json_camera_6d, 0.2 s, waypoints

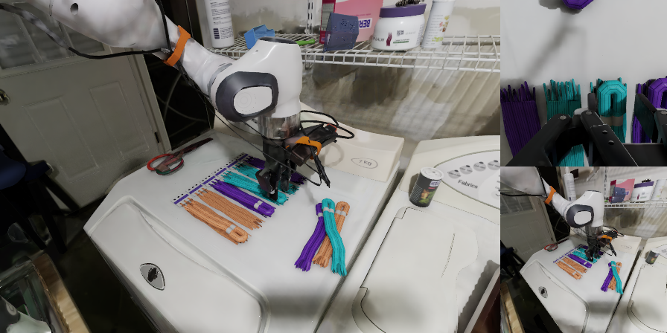R 73 62 626, 7 82 57, -68 45 -58, 43. Camera 446, -8 -82 -57
{"arm": {"position": [0.073, 0.062, 0.626], "rotation": [0.730, 0.343, -0.591, -0.680, 0.454, -0.575], "gripper": 0.043}}

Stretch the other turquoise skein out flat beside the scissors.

{"arm": {"position": [0.078, 0.032, 0.601], "rotation": [0.488, 0.477, -0.731, -0.871, 0.316, -0.376], "gripper": 0.043}}
